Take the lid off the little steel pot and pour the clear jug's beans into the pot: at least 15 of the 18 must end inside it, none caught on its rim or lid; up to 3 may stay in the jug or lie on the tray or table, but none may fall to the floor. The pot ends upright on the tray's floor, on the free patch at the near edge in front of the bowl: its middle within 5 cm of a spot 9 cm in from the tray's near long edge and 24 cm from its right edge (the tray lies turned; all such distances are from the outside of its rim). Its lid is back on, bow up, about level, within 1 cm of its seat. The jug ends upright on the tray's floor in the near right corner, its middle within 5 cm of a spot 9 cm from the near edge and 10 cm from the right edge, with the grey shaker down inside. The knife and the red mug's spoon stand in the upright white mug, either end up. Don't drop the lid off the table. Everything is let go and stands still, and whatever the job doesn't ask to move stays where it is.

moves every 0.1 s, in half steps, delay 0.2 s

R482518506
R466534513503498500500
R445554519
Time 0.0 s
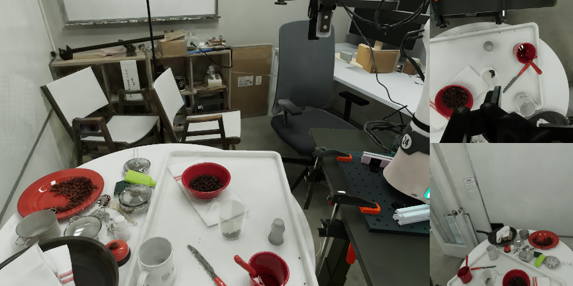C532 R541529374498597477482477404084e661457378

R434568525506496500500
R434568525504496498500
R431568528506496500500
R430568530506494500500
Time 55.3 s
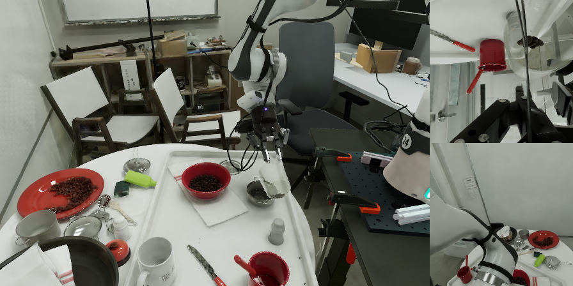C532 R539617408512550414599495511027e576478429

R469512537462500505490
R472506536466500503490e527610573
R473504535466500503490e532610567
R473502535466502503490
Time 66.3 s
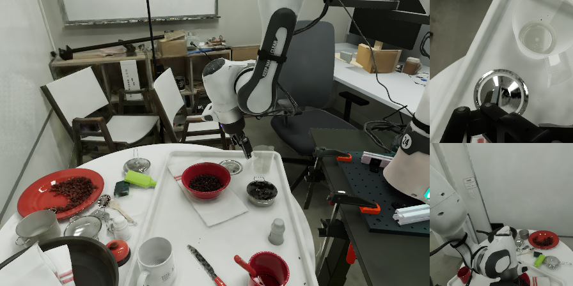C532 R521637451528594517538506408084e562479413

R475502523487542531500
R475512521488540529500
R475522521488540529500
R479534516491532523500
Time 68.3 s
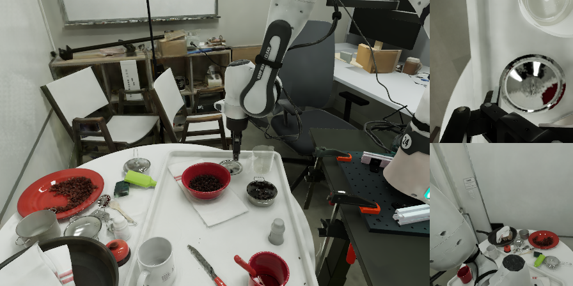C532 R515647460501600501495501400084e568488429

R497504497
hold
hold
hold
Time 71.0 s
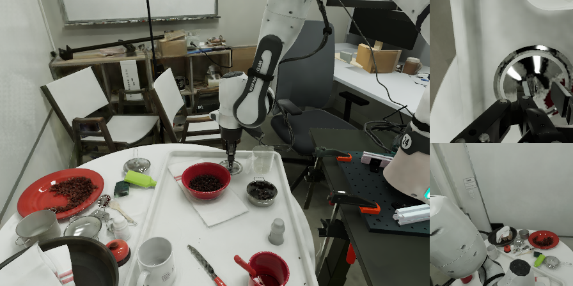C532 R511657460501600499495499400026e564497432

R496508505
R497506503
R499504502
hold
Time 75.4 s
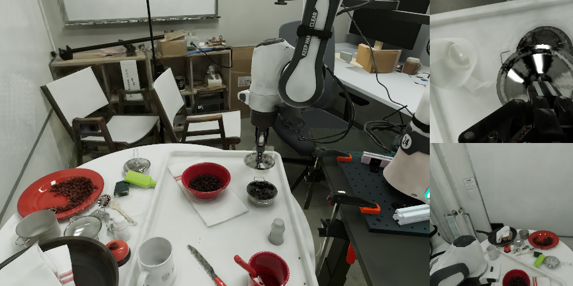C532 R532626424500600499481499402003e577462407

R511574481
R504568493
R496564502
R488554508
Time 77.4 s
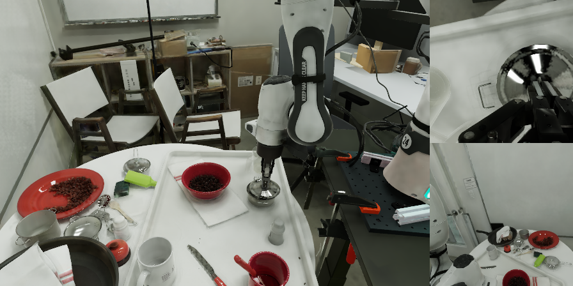C532 R536647418500600499478499403003e559480409

hold
hold
hold
hold
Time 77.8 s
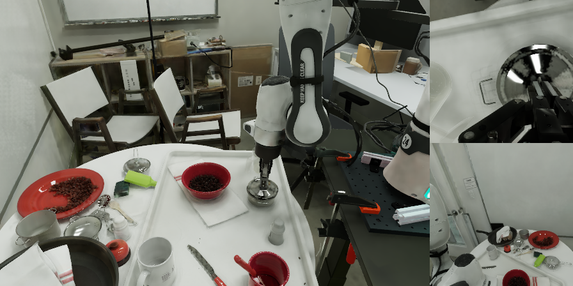C532 R535647418500600500478500402003e558480408

hold
hold
R501500498500500500522
R501500498500500500522
R501500498500500500519
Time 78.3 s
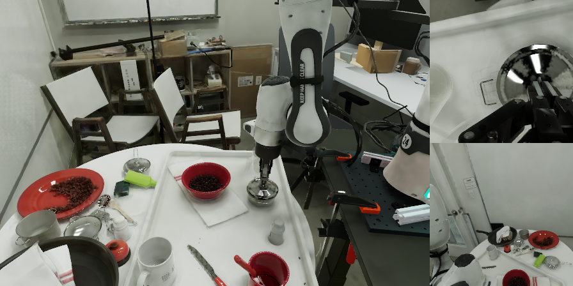C532 R535647418500600501478501403004e558480408

R501500498500500500510
hold
hold
hold
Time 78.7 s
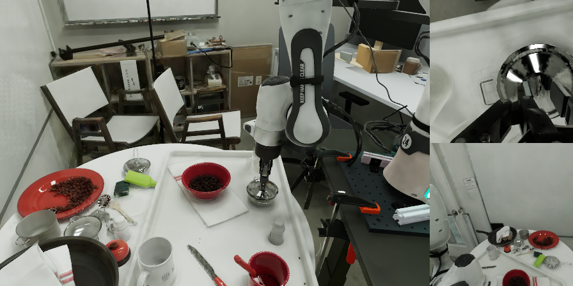C532 R535647418500600501478501403024e559480408

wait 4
R500474497
R501450496
R502432476498500496540
R503416456498498493540
R504420430498496487540
R505430410496496486540
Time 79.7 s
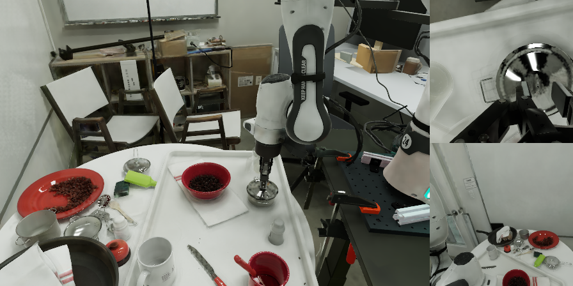C532 R535645417501600500478501402032e560477406

R507444409496496486538
R508454407496496486529
R510458411497496485519
R510458408497496485510
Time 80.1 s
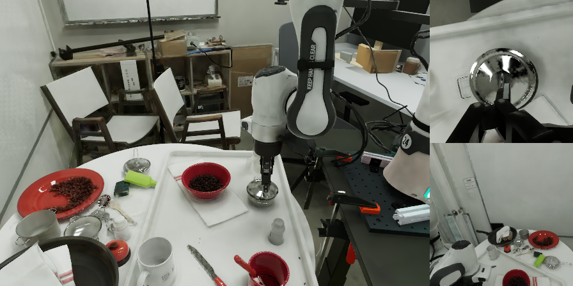C532 R535637405507600499480501402069e564469397

R506464434499496489500
R506462434498496490500
R506464437496496489500
R507464436496498489500
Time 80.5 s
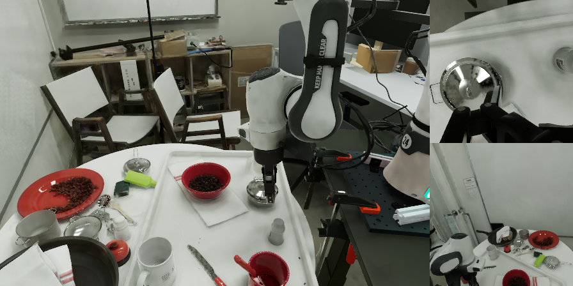C532 R536634392515599498483501401084e565466389

R503468453498498493500
R498476459498498493500
R497484463498498493500
R497488466498498493500
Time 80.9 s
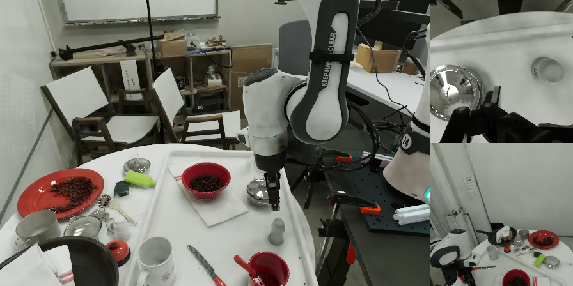C532 R537632384520598498485501401084e567464386

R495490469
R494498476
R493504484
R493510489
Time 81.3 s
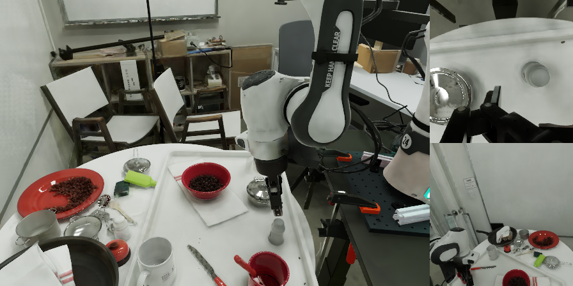C532 R538631379522597498486501401084e567464384

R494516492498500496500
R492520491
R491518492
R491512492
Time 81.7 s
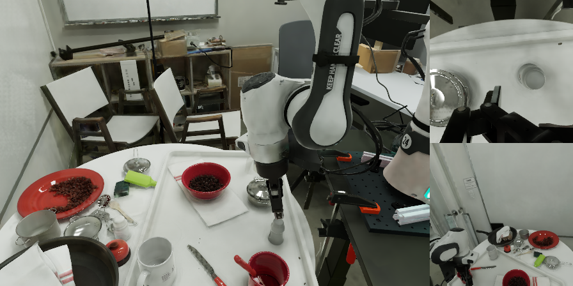C532 R538632378523597498487501401084e566464383

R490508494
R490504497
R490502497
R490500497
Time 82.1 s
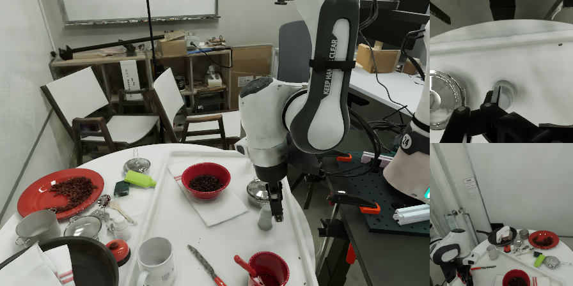C532 R538634377524597498487501401084e565466383

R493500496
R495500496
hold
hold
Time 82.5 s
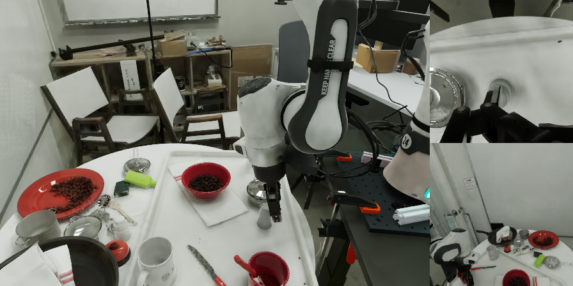C532 R537634377524597497486501401084e564466383

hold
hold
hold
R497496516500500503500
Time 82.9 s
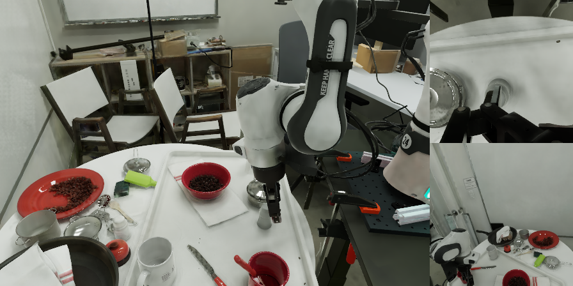C532 R537634377524597497486500401084e564466383

R491490529500500506500
R485490545502500510500
R482490555502498513500
R482490555501498514500
R485490548501496514500
R490490539501496511500
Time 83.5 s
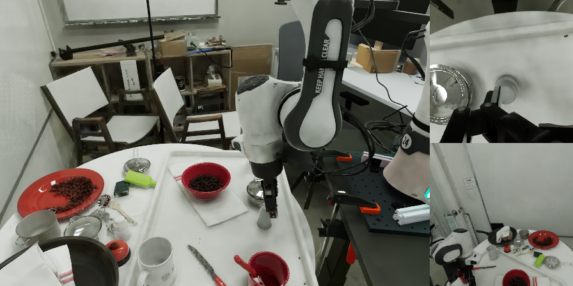C532 R535634381522597497484501401084e564466385

R494492532502496510500
R495494527502494510500
R495496527502494510500
R497498529502494510500
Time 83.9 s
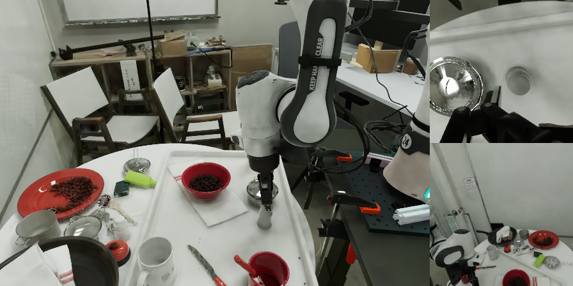C532 R533634386519598497484500401084e564466387

R498500530502494510500
R501500524501494508500
R503500518502494507500
R504500514502494507500
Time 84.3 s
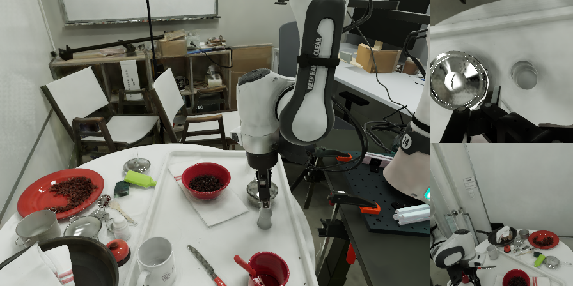C532 R532634389517599497484500401084e565466387

R504500511500494506500
R505500510500494506500
R505500510502494504500
R506500508502496504500
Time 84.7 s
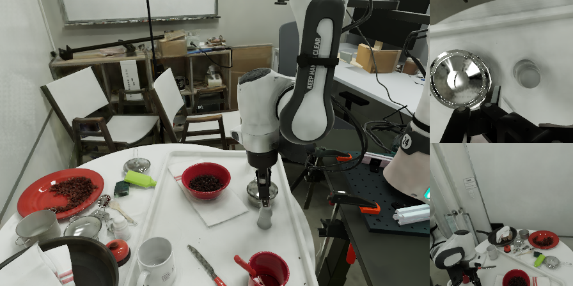C532 R532634390516599498484500401084e565466388

R503500505
hold
hold
hold
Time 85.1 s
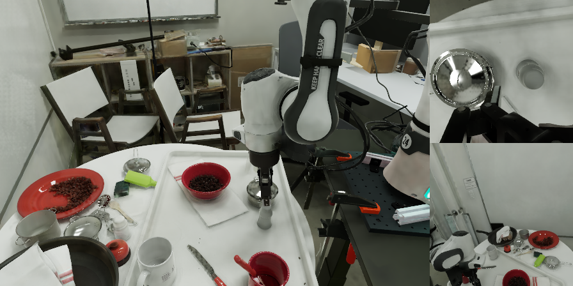C532 R533634391514599498486500401084e565466388

hold
R500518500500500500469
R501532498500500500469
R504542498500500500472
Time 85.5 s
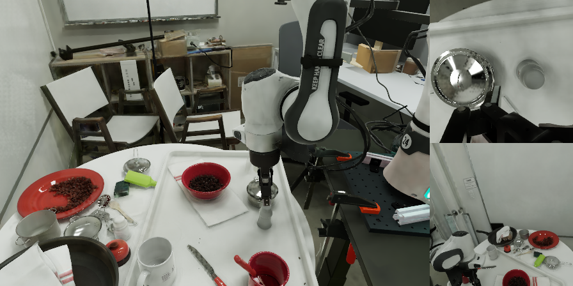C532 R533634391514599498486500401082e564467388

R504548498501500498482
R500546497501500498492
R496540499
R491534498
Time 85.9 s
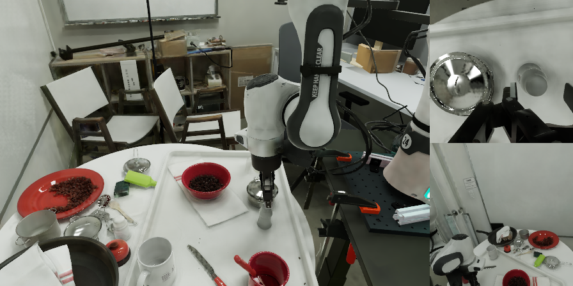C532 R534638391513599498486500401052e562469389

R493530499
R493528499
R493528499
R493526499
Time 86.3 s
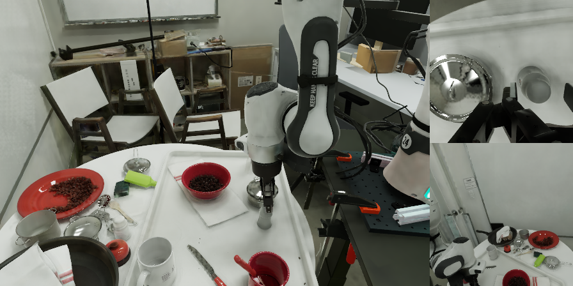C532 R535642390514599499486500401052e558473389

R493522499
R493516499
R493512499
R493508499
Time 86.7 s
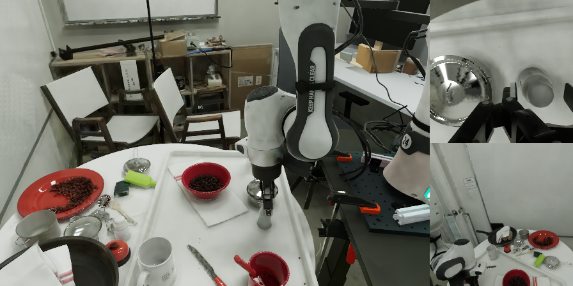C532 R535645391514599499486500401052e556475389

R493508499
R493508499
R494508498
R497506497
R498504499
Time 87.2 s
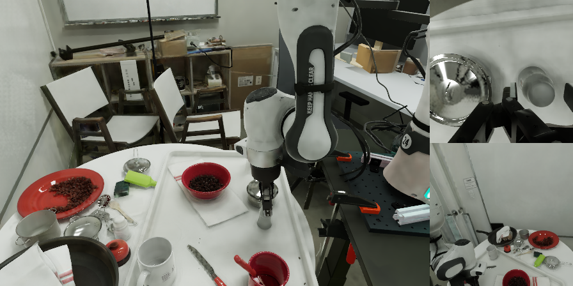C532 R534645391514599499486501401052e556476389

hold
hold
hold
hold
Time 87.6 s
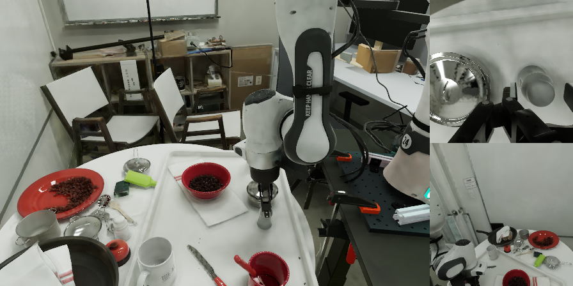C532 R534646390514599499486501401052e555477388

hold
R501498498498498499460
R501498498498498499460
R501498498498498499460
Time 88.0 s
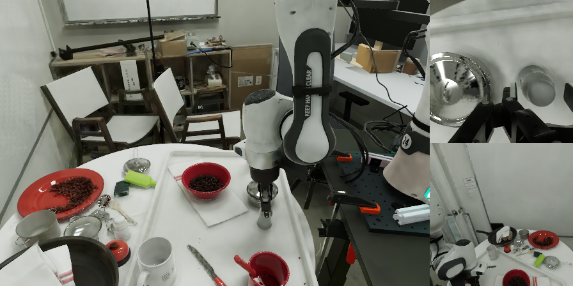C532 R534646390514599499486501401051e555477388

R501498498498500499461
R501498498498500499467
R501498498498500499467
R501498498498500499467
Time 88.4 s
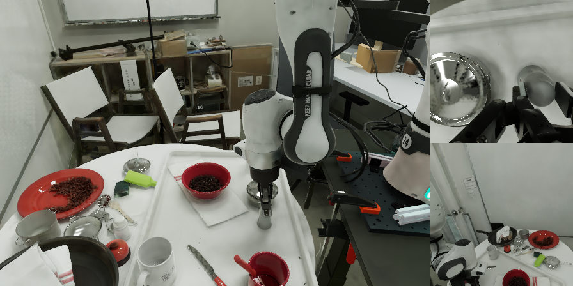C532 R534646390514599499486501401033e555477388

hold
hold
hold
hold
R501472498
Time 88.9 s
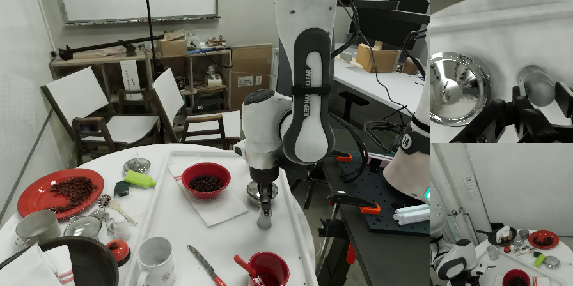C532 R534646391514599499486501401033e555477389

R501446498
R500408500
R502376501
R506346505
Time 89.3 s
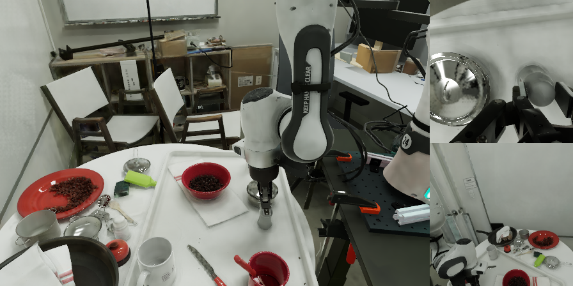C532 R533644390515599498486500401033e557474389

R511328509
R517332530
R521342552
R526380572
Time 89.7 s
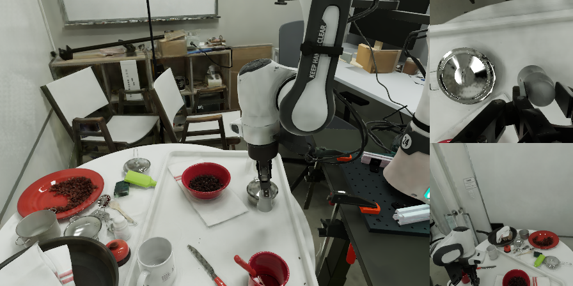C532 R532626391516599498486500401033e571461387

R527416586
R526444593
R523470596
R519484598
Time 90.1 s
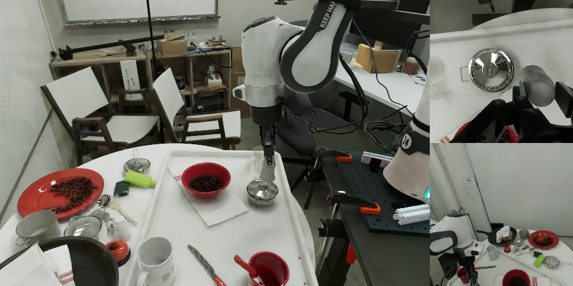C532 R534609401515599497486500401033e589451387

R515492599
R508494577
R504496579
R501498585
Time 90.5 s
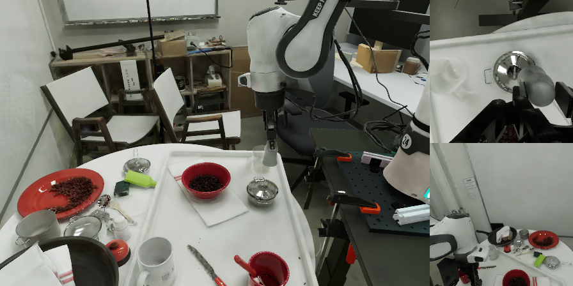C532 R538606415515599496485499401033e593450390

R504500598
R503504584
R502506588
R503508592
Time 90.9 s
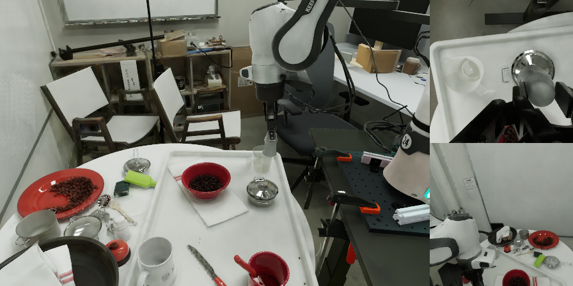C532 R539605425514599496485498401033e594450392

R503508602
R503510586
R503516589
R503522592
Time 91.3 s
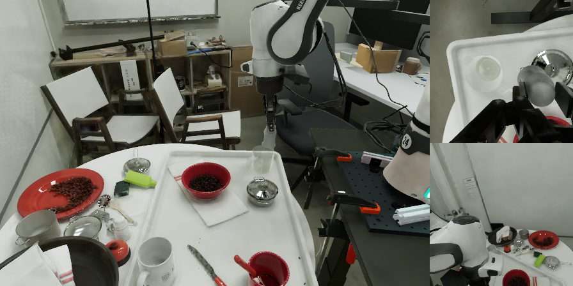C532 R540605437513599496485498401033e593451396

R503524586
R503540584
R502556575
R498574558
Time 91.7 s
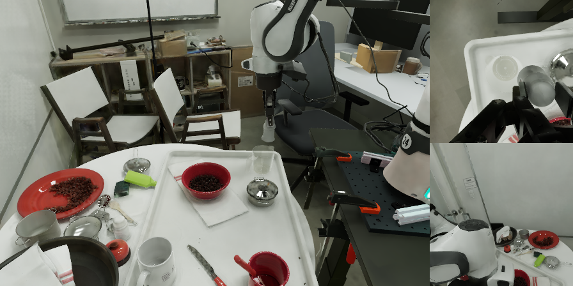C532 R542606447513599496485498401033e590453400

R492590546
R490598533
R486602525506498502490
R486602520505498504490
